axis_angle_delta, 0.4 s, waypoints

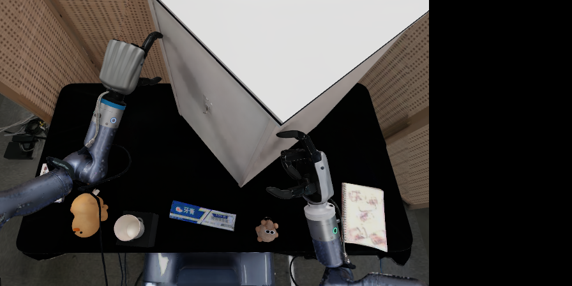R 342 -149 477, -6 81 58, 92 -17 34, 91, tips -12 81 134, -18 155 142, -21 85 84, -35 80 71, -51 87 61. L 627 105 429, 63 -51 -58, 60 -16 79, 90, tips -18 83 133, -12 159 137, 6 84 83, 22 84 71, 39 90 64. Camera 218 -34 886, 38 -1 -93, 0 -100 1

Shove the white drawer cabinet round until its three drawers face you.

right position: 0.0 1.0 -0.1; rotation: -0.77 0.38 0.50 1.2; gripper: 9.5; thumb: 0.0 0.0 0.0; index: 0.0 0.0 0.0
left position: 0.3 0.2 0.0; rotation: 0.97 0.19 0.16 0.5; gripper: 9.5; thumb: 0.0 0.0 0.0; index: 0.0 0.0 0.0
